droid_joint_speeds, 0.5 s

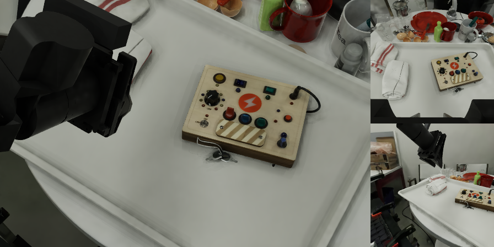R joints -16 88 72 -23 -16 -13, 419 -81 238, 81 5 -59, 7 -100 1, 36. Camera 169 -383 817, 41 31 -86, 60 -80 0

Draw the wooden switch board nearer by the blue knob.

[-0.18, 0.38, 0.21, 0.15, -0.18, -0.14, 0.51]
